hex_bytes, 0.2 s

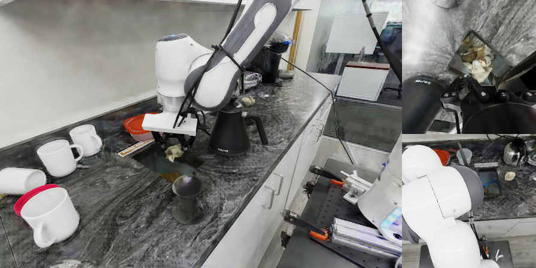R -100 365 527, -11 99 12, -99 -12 8, 49. Camera 401, -2 50 87, 100 4 0

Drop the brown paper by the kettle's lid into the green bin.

7F97FE7F7800800800E30
